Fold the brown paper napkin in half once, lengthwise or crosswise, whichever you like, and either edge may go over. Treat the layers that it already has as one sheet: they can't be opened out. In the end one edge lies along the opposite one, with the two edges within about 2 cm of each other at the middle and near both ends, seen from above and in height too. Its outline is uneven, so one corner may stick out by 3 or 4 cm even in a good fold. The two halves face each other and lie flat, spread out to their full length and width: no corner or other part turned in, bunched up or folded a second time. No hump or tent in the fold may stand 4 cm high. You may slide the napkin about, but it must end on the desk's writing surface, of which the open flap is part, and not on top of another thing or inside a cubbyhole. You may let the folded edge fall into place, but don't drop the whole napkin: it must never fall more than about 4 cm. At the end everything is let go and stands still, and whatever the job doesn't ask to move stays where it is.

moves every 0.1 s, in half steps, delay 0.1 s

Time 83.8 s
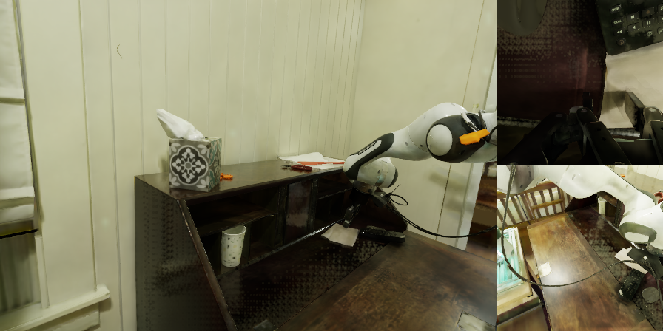C511 R614613520481597515439500421038e631505399

R500508504500504500463
R500504504500504500463
R501504503501504498466
R502506501499504497476
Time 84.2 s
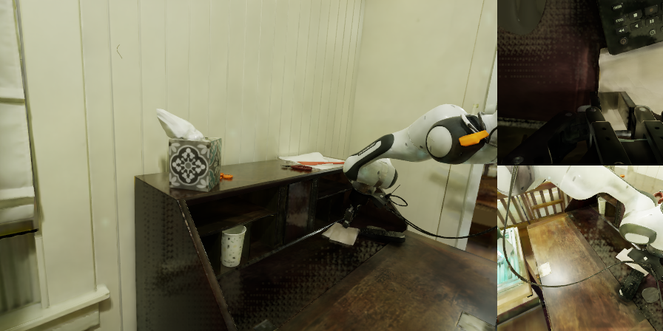C511 R614613520480597515439500421019e631506399

R500508500499504497486
R500508500499504497492
R500506500499502497492
R500506500499500497492
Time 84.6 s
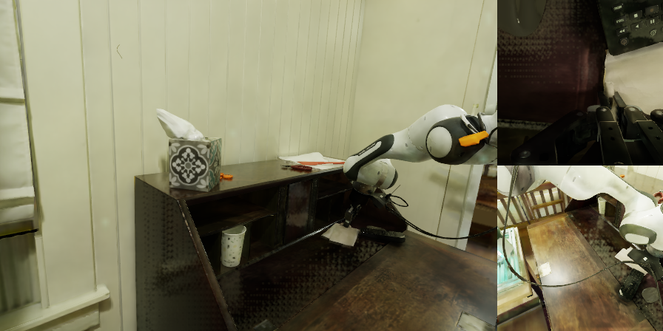C511 R614613520480597515437499422009e632506400

R500506500
R500506500
R501504498
R501504498
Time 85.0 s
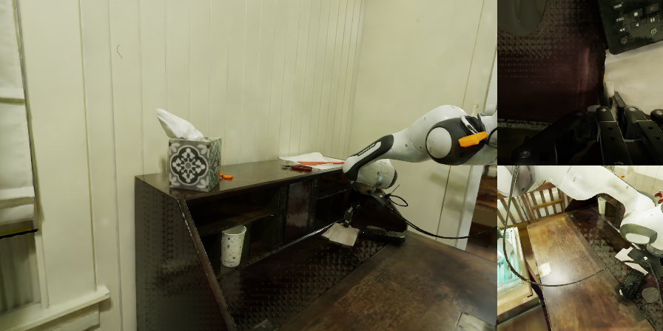C511 R614613521481597515437500422009e631507400

R501504498
R501504498
R501504498
R501504498
R501504498
R501504498
R501504498
R501504498
R501504498
R501504498
R501504498
R501504498
R501504498
R500476496502500501492
R497446492505500504492
R490414480506498507492
R482382467508496510492
